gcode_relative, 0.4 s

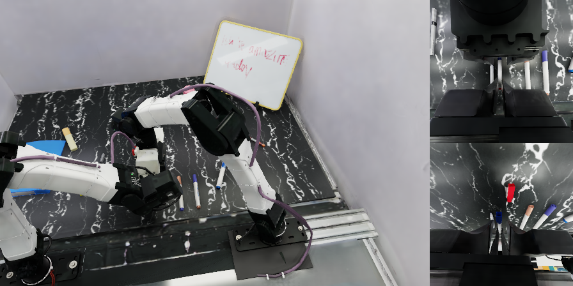R 218 6 40, 0 -2 -100, -4 -100 2, 34. L 161 10 43, 76 -3 -66, -5 -100 -1, 8. Camera -304 -102 765, 66 -10 -75, -15 -99 0

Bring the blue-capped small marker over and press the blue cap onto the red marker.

T1 G91 G1 X4.3 Y1.1 Z2.3 A0.3 B-0.3 C0.3 S34.2
T2 G91 G1 X1.9 Y-0.1 Z-0.2 A-0.2 B-0.1 C0.5 S0.0
